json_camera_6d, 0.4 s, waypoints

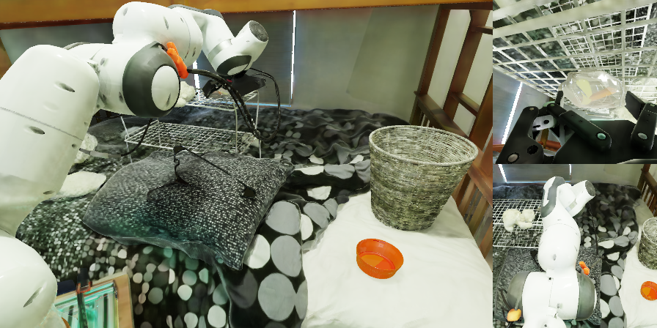R -120 -275 1059, -45 28 85, -71 47 -53, 87. Camera 621, -4 -87 -49
{"arm": {"position": [-0.120, -0.275, 1.059], "rotation": [0.545, 0.838, 0.013, -0.705, 0.466, -0.534], "gripper": 0.087}}

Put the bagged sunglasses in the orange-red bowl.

{"arm": {"position": [-0.118, -0.279, 1.067], "rotation": [0.555, 0.832, 0.012, -0.711, 0.481, -0.512], "gripper": 0.033}}
